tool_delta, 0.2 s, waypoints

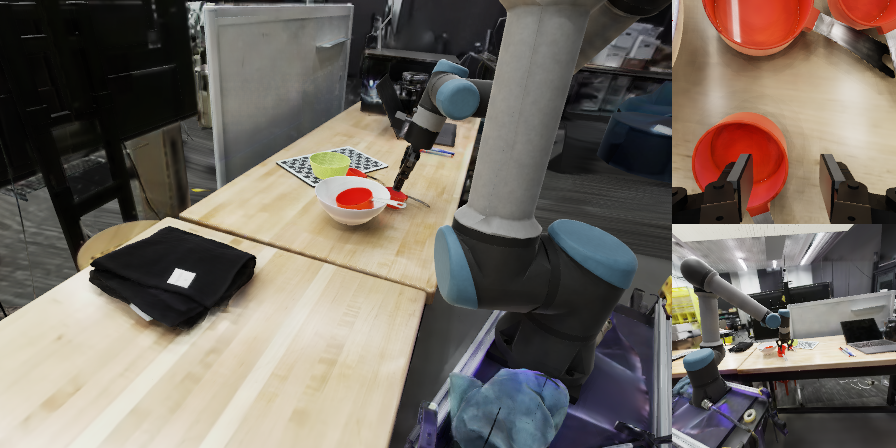R 196 413 906, -27 96 -3, 23 9 97, 40. Camera 469, 4 52 85, 100 -7 0

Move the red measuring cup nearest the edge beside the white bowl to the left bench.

R501499521499500501499
